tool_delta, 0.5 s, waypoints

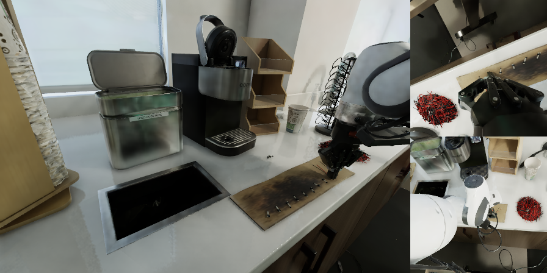R 391 311 440, 0 100 1, -99 0 -16, 4. Camera 331, 2 42 91, 100 -4 0

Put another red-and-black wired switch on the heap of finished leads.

R476461442500500501496
